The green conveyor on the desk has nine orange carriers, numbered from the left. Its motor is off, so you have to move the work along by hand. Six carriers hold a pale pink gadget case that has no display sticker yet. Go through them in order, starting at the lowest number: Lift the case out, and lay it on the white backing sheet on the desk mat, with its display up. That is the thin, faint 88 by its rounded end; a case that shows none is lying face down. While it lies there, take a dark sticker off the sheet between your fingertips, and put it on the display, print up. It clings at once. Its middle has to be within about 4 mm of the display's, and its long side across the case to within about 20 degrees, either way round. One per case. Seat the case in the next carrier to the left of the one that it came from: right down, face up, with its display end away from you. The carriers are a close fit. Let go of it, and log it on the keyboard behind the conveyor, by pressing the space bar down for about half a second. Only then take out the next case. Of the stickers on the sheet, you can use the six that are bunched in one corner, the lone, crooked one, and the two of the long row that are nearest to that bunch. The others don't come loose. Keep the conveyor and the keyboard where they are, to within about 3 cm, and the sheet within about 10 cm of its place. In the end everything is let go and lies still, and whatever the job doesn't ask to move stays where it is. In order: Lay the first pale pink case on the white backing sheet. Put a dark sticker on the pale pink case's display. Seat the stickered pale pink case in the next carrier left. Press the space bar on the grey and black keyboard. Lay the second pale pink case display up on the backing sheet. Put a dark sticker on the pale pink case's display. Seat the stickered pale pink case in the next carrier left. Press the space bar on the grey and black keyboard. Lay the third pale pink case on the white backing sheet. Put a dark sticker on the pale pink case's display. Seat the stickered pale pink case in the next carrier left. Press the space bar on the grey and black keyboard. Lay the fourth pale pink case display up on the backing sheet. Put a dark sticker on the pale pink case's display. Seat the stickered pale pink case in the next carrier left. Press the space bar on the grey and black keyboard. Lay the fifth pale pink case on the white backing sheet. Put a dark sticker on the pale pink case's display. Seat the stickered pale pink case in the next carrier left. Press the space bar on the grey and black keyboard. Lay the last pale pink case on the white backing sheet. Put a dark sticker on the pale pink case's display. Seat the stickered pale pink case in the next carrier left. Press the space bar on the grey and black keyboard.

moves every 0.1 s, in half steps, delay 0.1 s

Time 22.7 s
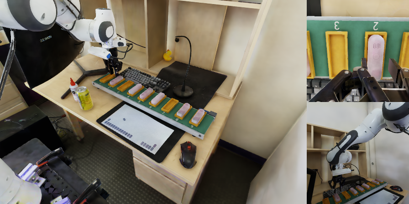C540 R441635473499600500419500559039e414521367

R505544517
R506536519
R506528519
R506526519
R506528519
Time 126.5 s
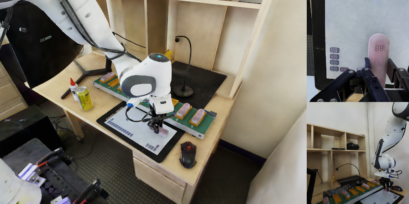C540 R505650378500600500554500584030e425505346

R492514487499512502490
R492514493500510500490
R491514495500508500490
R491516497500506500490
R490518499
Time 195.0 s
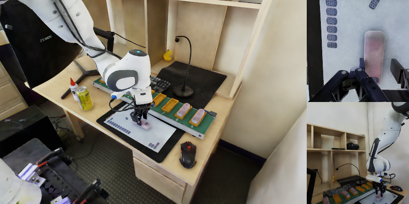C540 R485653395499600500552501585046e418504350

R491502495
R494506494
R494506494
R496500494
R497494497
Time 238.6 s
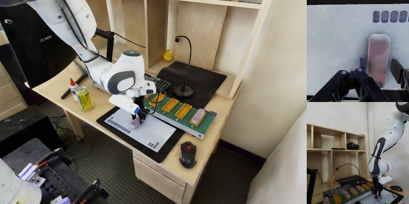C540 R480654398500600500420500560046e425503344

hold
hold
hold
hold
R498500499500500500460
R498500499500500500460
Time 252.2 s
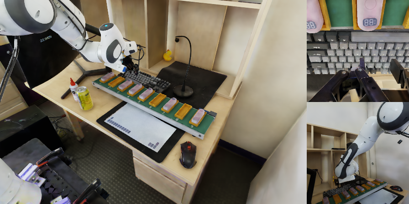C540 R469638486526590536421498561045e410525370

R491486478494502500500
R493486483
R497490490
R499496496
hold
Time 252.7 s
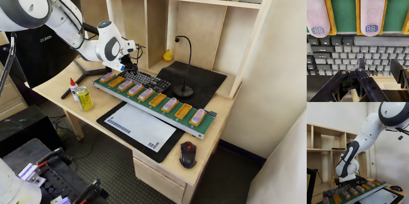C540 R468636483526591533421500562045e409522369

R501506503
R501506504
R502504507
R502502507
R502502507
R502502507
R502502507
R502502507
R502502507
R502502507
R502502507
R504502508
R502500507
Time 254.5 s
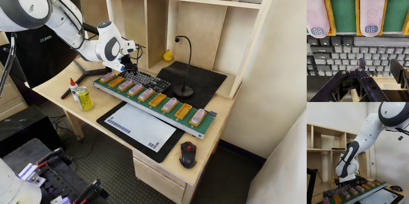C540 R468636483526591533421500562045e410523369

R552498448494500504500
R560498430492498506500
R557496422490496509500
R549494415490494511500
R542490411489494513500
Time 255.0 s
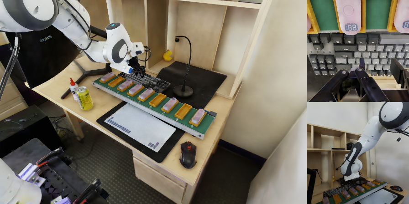C540 R482637475527591530422502563045e416522367

R539486408489494513500
R518486426491494514500
R516486425491496514500
R516488423490496516500
R523488415488494515500
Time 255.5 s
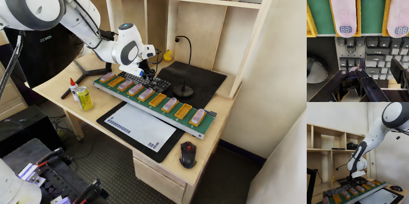C540 R494637463524594526422502563045e423520362

R514488429491494514500
R517488428491494514500
R518488426493494514500
R524488419492494516500
R513488433493496514500
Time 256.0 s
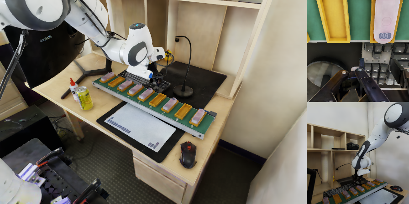C540 R504637452521596521422503562045e428518358

R517486432493496514500
R517486432493494514500
R523486428493494514500
R516486442495494513500
R520484441495494515500
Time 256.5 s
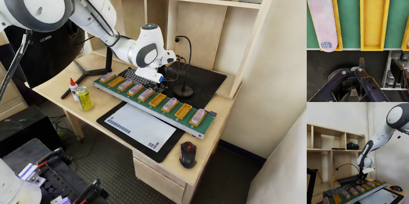C540 R514637440518597516422504562045e433517354

R523486440495494515500
R531484437495494515500
R521484452497494514500
R523486451497494514500
R526486450495494515500
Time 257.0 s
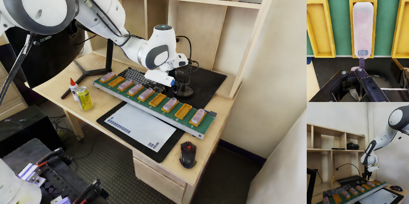C540 R524636428514598512421504562045e437517350

R534488444495494515500
R525490458497496514500
R532494456497496514500
R535498453497494514500
R544498448495494513500
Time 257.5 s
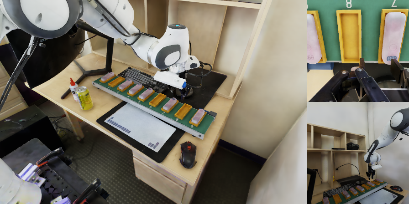C540 R533635417510599507421504561045e442518346

R533498461498494512500
R537498460498494512500
R540498457495494513500
R548498449495494513500
R537498462498496512500
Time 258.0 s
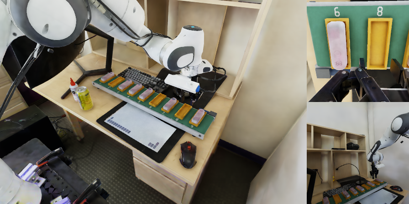C540 R542634406507600503421503561045e446521344

R540498459498494512500
R540498459498494512500
R532498469498494512500
R528508474499494510500
R522518480499494508500
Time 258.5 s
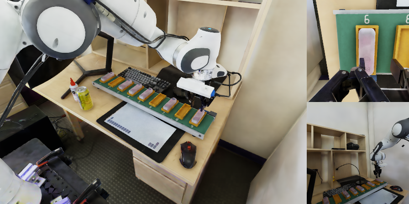C540 R551634397504600500421503561045e451526342

R512518491499494508500
R502524501501494509500
R496524505502496507500
R493524508502496507500
R491516507502496505500
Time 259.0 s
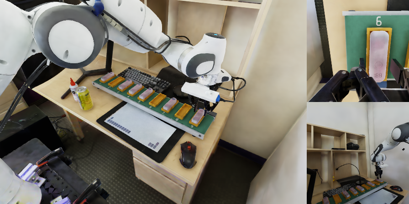C540 R554640395502600498420503560045e454530342

R493512508504496506500
R493512508504496506500
R495510509505496504500
R495514509505496504500
R495514509505496504500
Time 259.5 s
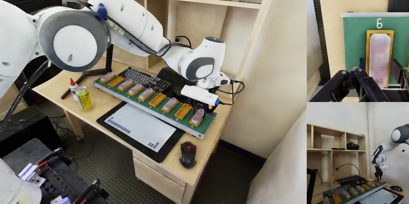C540 R553643395501600498420502560045e455532343

R497514509505496504500
R498508512506496502500
R500504513506496502500
R500500513506496502500
R498498512506496502500
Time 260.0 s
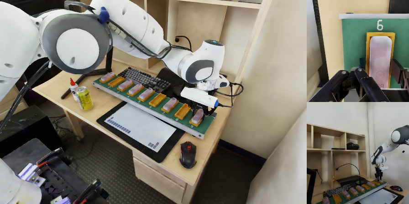C540 R553645394501600497420502560045e455533343

R498498512506496502500
R499498510506496502500
R497498509506496502500
R497498508
R499500504
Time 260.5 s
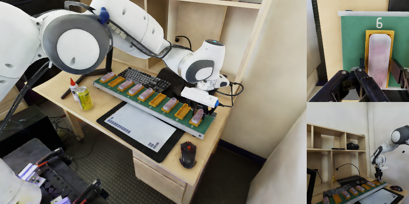C540 R553645396500600499419501559045e455533343

hold
hold
hold
hold
R500500500502502501460
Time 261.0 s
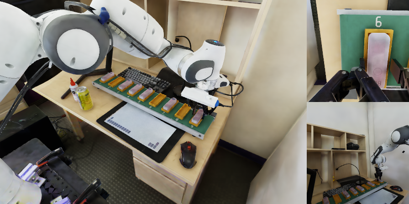C540 R553645396500600500419500558045e455533343

R500500500502502501460
R498500499500500500460
R497500501500500500467
R497500501500500500470
R497500501500500500470
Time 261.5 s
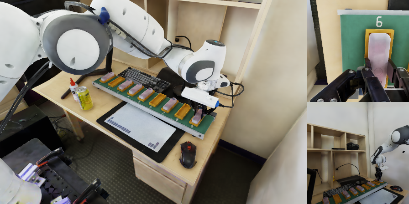C540 R553644396500600500419500559029e455532342

R497500501500500500470
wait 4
R497486497
R497470497500498500490
R491448490500484500490
R485428482500472500490
R462426474497460501490
R440436466497454501490
R413460457495448502490
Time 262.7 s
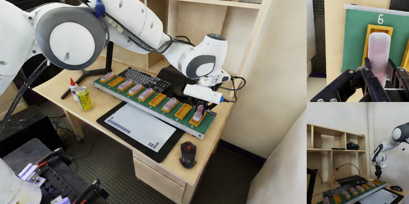C540 R552637396501600502411500545029e453527341

R396482451496446501490
R387496448496446501490
R381500446494446498490
R410494454494460498490
R410492454496460499490
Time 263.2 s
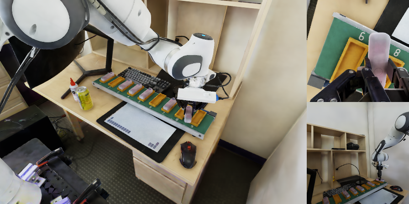C540 R536638392499600502401499515029e447515337

R410492454496456499490
R405502450497450497490
R401510449497446497490
R401520449497446497490
R404528447497444497490
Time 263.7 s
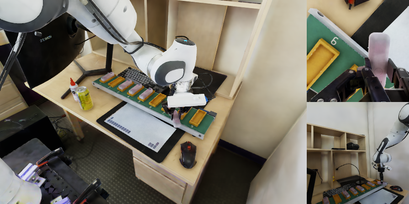C540 R521642387499600501401499485029e442508333

R415532451497448497490
R427530455497454497490
R442524461499460497490
R463508468499474497490
R472504471499478497490
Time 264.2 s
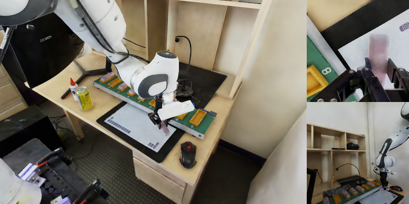C540 R508650383499600501409499459029e440505331

R479502476497482497490
R480504478497482497490
R484500480497488497490
R489502483499492497490
R493504483499494497490
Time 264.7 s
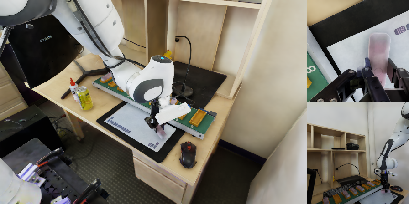C540 R505652381499600501412500452029e440505331

R495504483499494497490
R497508484
R498512487
R500514487
R502512488
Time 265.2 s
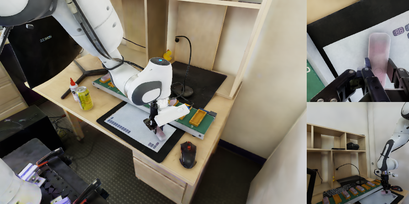C540 R504654381499600501413500451029e440505331

R504508489
R504504489
R504502489
R504502489
R504502489
R503502491
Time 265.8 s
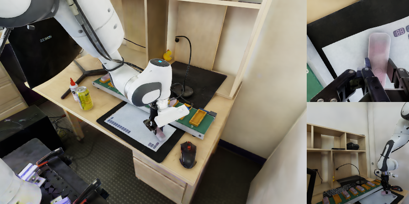C540 R505654380500600501413500450029e440506331

R501502492
R499502496
R497502497
hold
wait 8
R498500499499502502514
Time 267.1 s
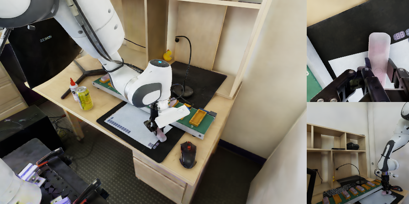C540 R505655379500600501414501449029e441506330

R498498499499502502507
R498498499499500502507
R500496500
R506474506
R509454510
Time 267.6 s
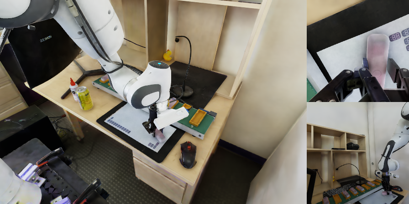C540 R504656378499600500413499450036e440505330

R505438504501496498500
R498426499500492500500
R481440481500476500500
R468456465499462502500
R456474451499454502500
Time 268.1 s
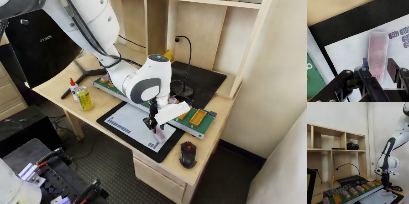C540 R503649377501600501417501444036e437502327

R453484446499448502500
R456492449500448500500
R460496456501450498500
R474508472503464497500
R488516487503476497500
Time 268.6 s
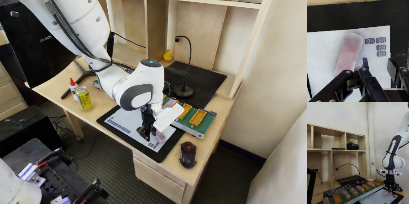C540 R495651367498600499436498423036e435499323

R499518497503486497500
R505518504503490497500
R510520508503492497500
R513520507501494498500
R514520507
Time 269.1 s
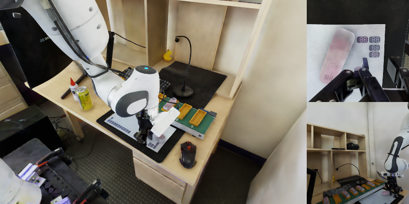C540 R492655366498600499440498420036e436499323

R519514507
R520506509
R522502510
R524498510
R524498510
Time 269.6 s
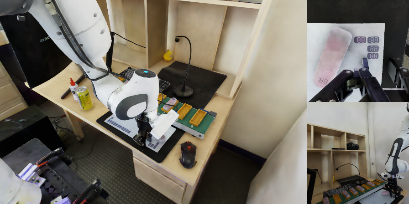C540 R491657366498600499440498420036e437500324

R524498510
R519498511
R514502509
R506508506
R503510503
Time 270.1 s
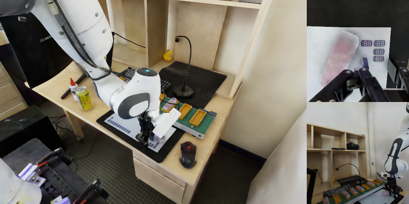C540 R494657367499600499441499419036e438501324

R500512500
R501508498
R499504497
R499504497
R499504497
R499504497
R499504497
R499504497
R499504497
R499504497
R499504497500500500463
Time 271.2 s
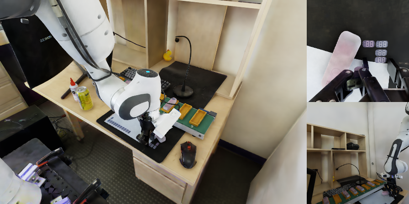C540 R495658367500600499441499419036e439502325

R499504497500500500463
R497504497500500500466
R495506496499500502476
R493506495499500502484
R493506495499500502484
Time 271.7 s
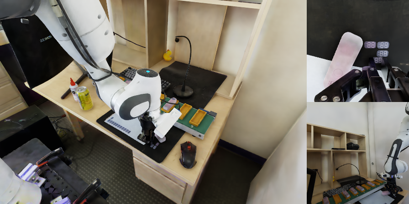C540 R495657368500600500441500419016e438501325

R493506495499500502484
R493506495
R493506495
R493506495
R493506495
R491486495
R489468494
R491442495
R491418497
R493416513499514502490
R494424530501526503490
R495444549501542504490
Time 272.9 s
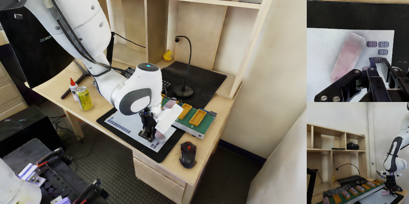C540 R497650369502600500439501420016e436499324

R497462564501550504490
R495474556500542506490
R499482552500540506490
R501488545500538506490
R504490542500538506490
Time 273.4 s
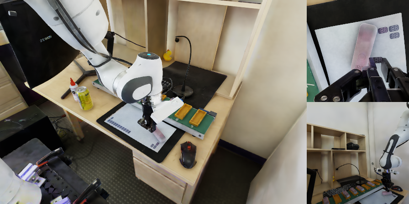C540 R498647378502600500423502436016e434499326

R502490537500530506490
R501492534498524506490
R498492529498520506490
R497492527498518506490
R495490520500514506490
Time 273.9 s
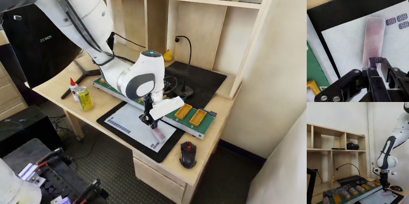C540 R500648383502600500416502446016e435501329

R495490520500512506490
R495492520501510504490
R495492521501508504490
R493490519499508504490
R495488515499508504490
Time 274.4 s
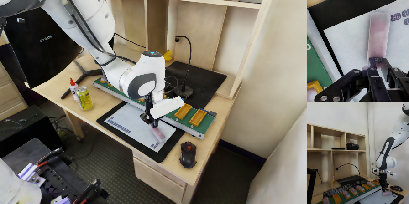C540 R501649385502600500415502447016e436502331

R493486513499508504490
R493484508499506504490
R494484506500506506490
R494484506500506506490
R494484506501506504490
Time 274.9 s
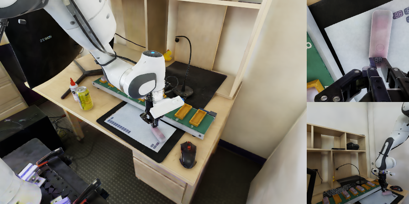C540 R501649386501600500414501448016e436503331

R492486506
R490490503
R491492501
R494494500
R494494498
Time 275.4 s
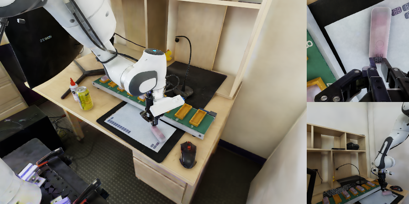C540 R500648387500600500413500450016e436503331

R497498497
R498500495
R496500494
R496502494
R498500495
hold
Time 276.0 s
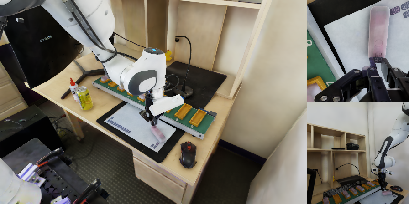C540 R500648387500600500413500450016e436502331

hold
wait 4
R501506503
R502512501
R502516501
R503520499
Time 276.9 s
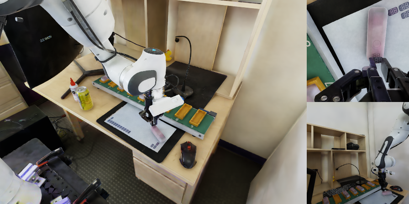C540 R499648386499600500413499450016e435502331

R504518501
R508516503
R509516505
R509514505
R509514505
R509514505
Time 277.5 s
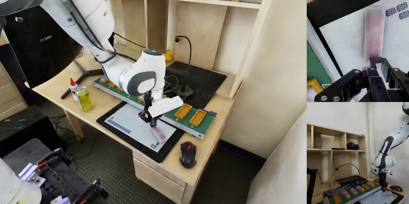C540 R499648386499600500413499450016e436502331

R507514505
R508510503
R508506503
R508500503
R508498503
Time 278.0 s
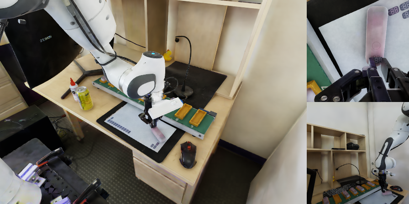C540 R499650386500600501413500450016e437503331

R508498503
R504502499
R503506499
R501510498
R501510498
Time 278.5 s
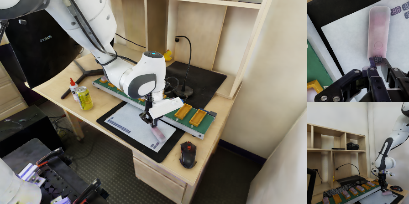C540 R499651387500600501413500450016e437503332

R503508499
R503506499
R501506498
R501506498
R501506498
R501506498
R501506498
R501506498
R501506498
R501502498498500499530
R501500498498500499530
R501496498498500499530
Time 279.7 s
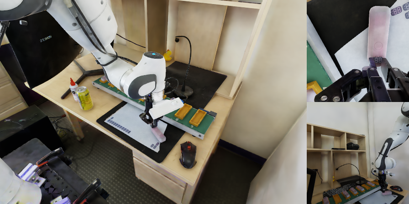C540 R500651386500600500413500450024e437504332

R500490500500500500521
R511486487500500500512
R517484474
R516486474
R518488468
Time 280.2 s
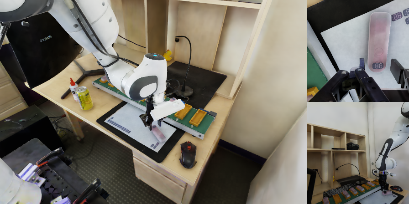C540 R502652384500600500413500450046e438504331

R514488471
R512490472
R507490481
R502496488
R498502493
